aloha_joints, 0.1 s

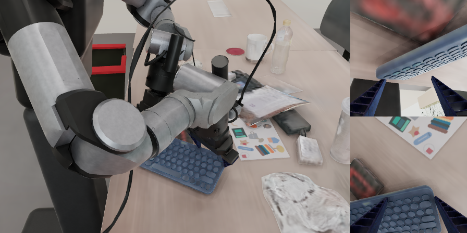R joints -38 -48 45 -106 -58 67 -81, 354 -107 54, 18 39 -90, 69 -70 -17, 90. L joints -52 35 -70 -109 68 70 -21, 175 -28 48, -22 -31 -93, 53 -83 15, 90. Camera 233 -767 647, 2 82 -57, 100 -4 -1
[-0.913, 0.609, -1.227, -1.908, 1.182, 1.228, -0.366, 0.87, -0.659, -0.837, 0.784, -1.845, -1.018, 1.173, -1.417, 0.87]

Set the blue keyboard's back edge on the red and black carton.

[-0.939, 0.658, -1.209, -1.880, 1.261, 1.231, -0.178, 0.84, -0.601, -0.843, 0.781, -1.937, -0.967, 1.189, -1.279, 0.82]
